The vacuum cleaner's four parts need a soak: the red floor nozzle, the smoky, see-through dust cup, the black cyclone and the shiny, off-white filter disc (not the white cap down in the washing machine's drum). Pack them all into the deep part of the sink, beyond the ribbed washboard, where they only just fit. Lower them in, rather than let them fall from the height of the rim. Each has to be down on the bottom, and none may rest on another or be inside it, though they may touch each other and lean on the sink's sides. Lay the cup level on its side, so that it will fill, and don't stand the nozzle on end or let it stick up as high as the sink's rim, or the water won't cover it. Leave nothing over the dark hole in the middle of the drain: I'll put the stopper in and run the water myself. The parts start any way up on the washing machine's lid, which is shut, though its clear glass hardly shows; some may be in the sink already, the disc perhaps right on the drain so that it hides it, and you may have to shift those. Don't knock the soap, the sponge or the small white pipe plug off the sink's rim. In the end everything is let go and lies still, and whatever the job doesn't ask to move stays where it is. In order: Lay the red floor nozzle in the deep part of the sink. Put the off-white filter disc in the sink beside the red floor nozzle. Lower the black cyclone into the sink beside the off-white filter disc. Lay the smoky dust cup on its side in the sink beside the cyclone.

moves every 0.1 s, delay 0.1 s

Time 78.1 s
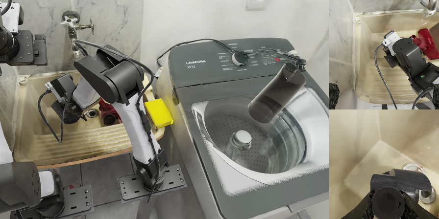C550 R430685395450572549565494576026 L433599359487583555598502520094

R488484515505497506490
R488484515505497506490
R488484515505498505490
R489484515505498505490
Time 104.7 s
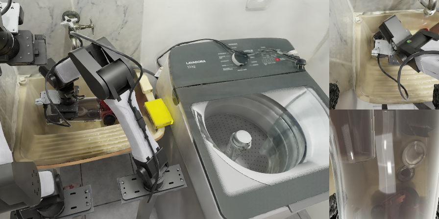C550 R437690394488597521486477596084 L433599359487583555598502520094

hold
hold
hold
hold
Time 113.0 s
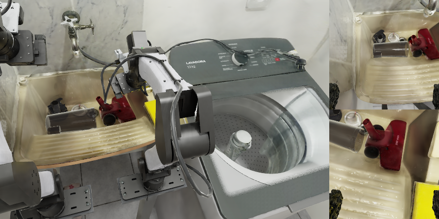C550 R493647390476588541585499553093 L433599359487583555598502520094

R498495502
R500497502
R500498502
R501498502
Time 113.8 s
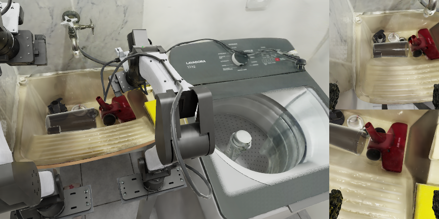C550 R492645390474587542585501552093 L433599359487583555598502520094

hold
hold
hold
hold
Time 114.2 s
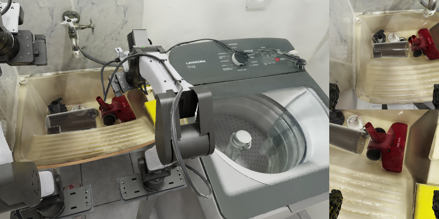C550 R492645390474587542585501552093 L433599359487583555598502520094

hold
hold
hold
hold
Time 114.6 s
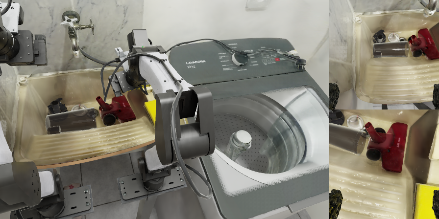C550 R492645390474587542585501552093 L433599359487583555598502520094

done
